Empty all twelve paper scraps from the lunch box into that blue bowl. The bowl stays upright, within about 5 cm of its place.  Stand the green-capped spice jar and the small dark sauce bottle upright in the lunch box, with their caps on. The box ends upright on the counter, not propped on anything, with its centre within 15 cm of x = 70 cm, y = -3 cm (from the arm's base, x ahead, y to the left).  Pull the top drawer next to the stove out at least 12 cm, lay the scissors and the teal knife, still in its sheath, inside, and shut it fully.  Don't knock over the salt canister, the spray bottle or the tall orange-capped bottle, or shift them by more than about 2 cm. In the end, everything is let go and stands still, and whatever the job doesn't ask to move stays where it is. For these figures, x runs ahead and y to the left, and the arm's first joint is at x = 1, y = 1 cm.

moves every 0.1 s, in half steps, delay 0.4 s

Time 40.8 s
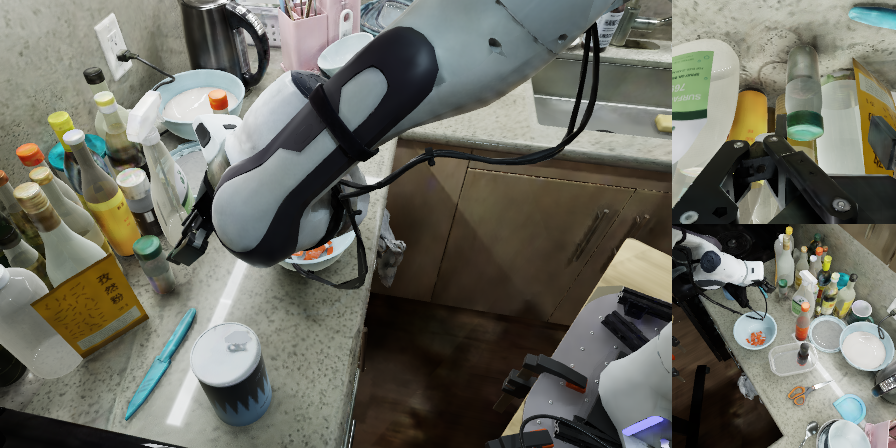C549 R441636357438578507489500401063e568524330

R483496511
R481496506
R481496506
R481496506
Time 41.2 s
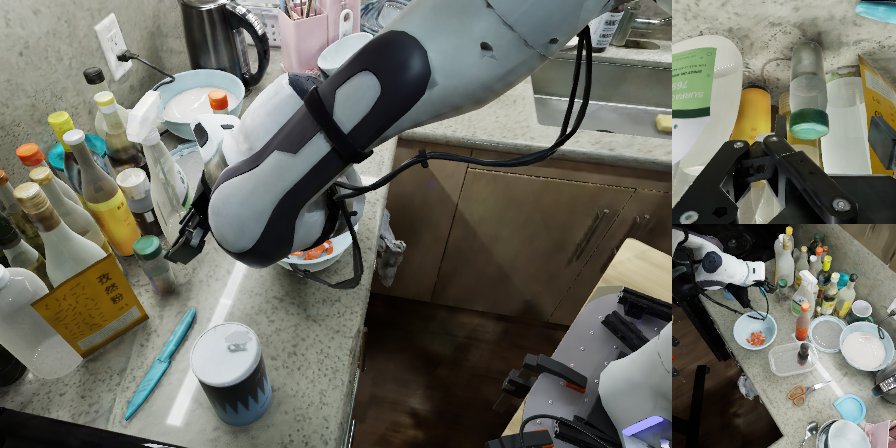C549 R440636359438578508488500401063e567525331

R483498504
R486502503
R491504501
R494506498
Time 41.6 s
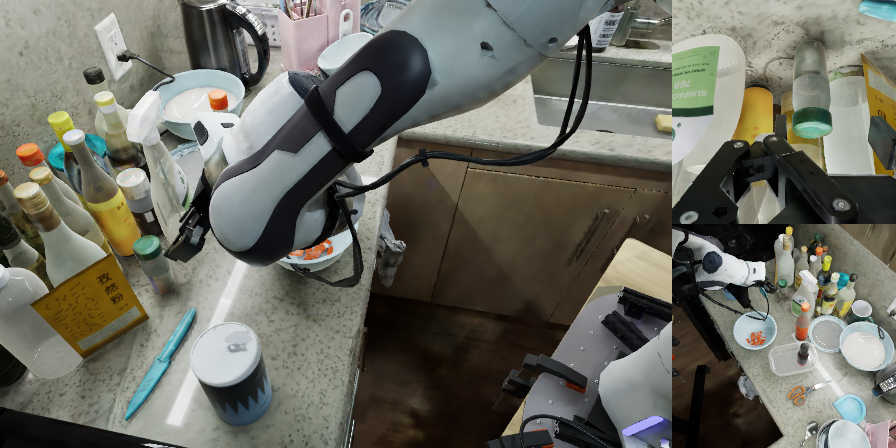C549 R440635360438578508488501401063e567525331

R497504497
R500500496
hold
hold
